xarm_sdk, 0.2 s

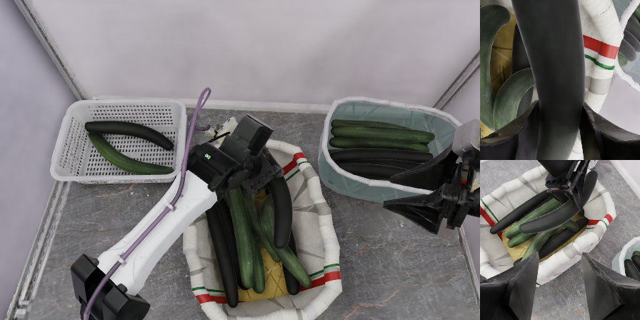R 280 -227 416, 42 85 -32, 89 -45 -2, 45. L 402 -56 217, 46 -37 -81, 40 -73 56, 37. Camera 70 20 888, 49 -1 -87, 0 -100 1
right.set_servo_cartesian([279.6, -226.5, 415.5, -175.8, -71.3, 59.5])
right.set_gripper_position(440)
left.set_servo_cartesian([402.1, -56.2, 217.2, 145.3, -11.1, 36.2])
left.set_gripper_position(366)

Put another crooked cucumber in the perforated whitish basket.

right.set_servo_cartesian([279.6, -226.4, 415.5, -175.7, -71.4, 59.4])
right.set_gripper_position(438)
left.set_servo_cartesian([407.8, -18.0, 241.2, 145.6, -11.2, 36.9])
left.set_gripper_position(218)
